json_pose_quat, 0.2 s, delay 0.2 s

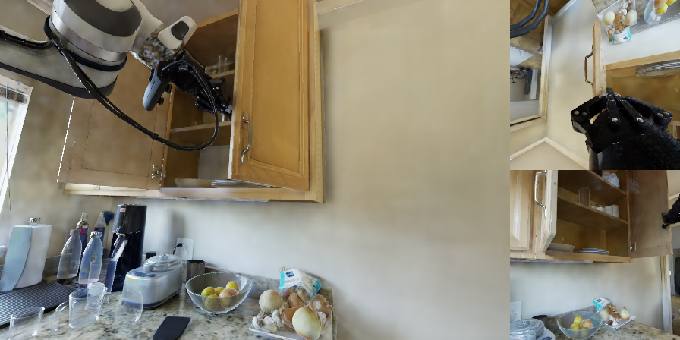R 405 -157 664, 80 -41 -43, 46 89 0, 0. Camera 8 -420 446, 88 44 17, 44 -90 4
{"arm": {"position": [0.405, -0.157, 0.664], "rotation": [0.517, 0.199, 0.823, -0.123], "gripper": 0.000}}

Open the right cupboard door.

{"arm": {"position": [0.388, -0.208, 0.658], "rotation": [0.502, 0.159, 0.845, -0.096]}}
